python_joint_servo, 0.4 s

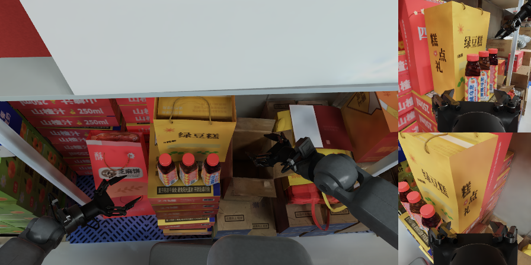R joints 99 28 -126 126 110 -31 -1, 472 -123 99, 52 51 -69, 72 -69 4, 86. L joints 13 20 60 -118 -69 -32 30, 344 266 -1, 61 -76 -22, -78 -63 0, 89. Camera 33 57 1077, 43 0 -90, 4 -100 2
right.servo_j([1.732, 0.480, -2.199, 2.192, 1.920, -0.536, -0.012])
right.gripper.move(0.086)
left.servo_j([0.226, 0.342, 1.043, -2.068, -1.202, -0.550, 0.532])
left.gripper.move(0.089)

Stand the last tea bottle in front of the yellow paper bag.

right.servo_j([1.874, 0.514, -2.334, 2.195, 1.930, -0.512, -0.075])
right.gripper.move(0.089)
